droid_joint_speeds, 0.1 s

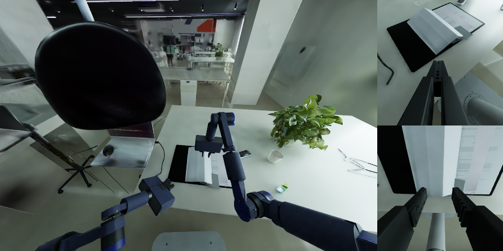R joints -38 114 89 -81 -19 117 14, 572 -115 187, 0 4 -100, -12 -99 -4, 32. L joints 49 74 -24 -122 -8 74 -31, 405 85 157, 50 -51 -70, -71 -70 0, 0. Base. Camera 175 1 755, 78 -2 -63, -2 -100 0

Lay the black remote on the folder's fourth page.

[0.00, 0.00, 0.00, 0.00, 0.00, 0.00, 0.00, 0.61, 0.00, 0.00, 0.00, 0.00, 0.00, 0.00, 0.00, 1.00, 0.000, 0.000, 0.00]
